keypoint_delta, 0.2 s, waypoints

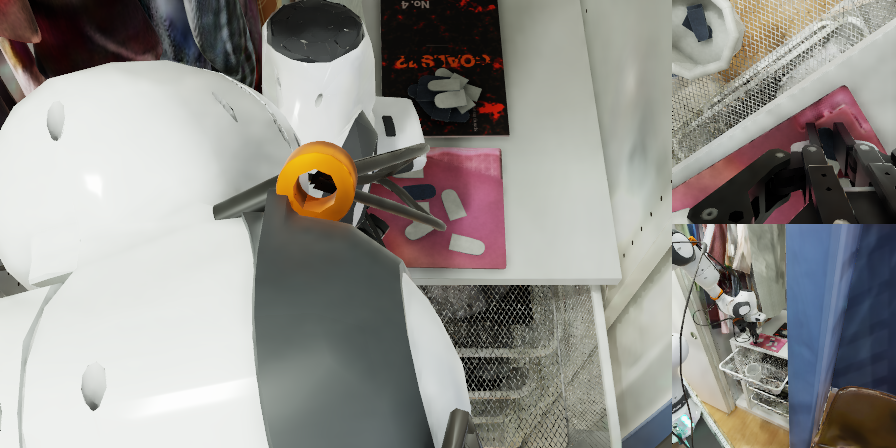R -25 852 400, 0 100 0, -82 0 57, 17. Camera 869, -2 90 44, 100 2 0

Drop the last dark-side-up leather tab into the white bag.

R495490475486500509514500491
